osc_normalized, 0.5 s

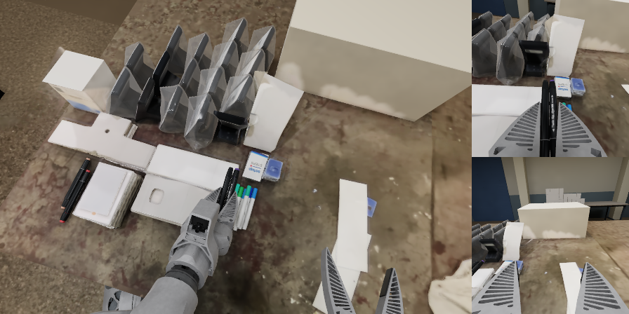R 329 -458 224, 87 -32 -37, -36 -93 -5, 119. L 500 -216 116, 67 -34 -66, -38 -92 9, 30. Camera 386 -205 710, 34 -7 -94, -8 -100 5

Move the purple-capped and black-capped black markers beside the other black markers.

[0.000, 0.000, 0.000, 0.000, 0.000, 0.000, -0.98, 0.100, 0.429, 0.006, 0.000, 0.000, 0.000, 0.61]
